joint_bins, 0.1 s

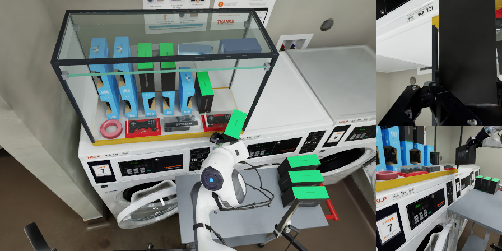R joints 19 -38 -41 -132 -61 154 42, 522 -271 218, 76 -40 -52, 47 88 1, 60. Camera 4 -12 1028, 58 -8 -81, -5 -100 7

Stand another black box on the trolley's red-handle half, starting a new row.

120 131 133 125 121 127 141 60
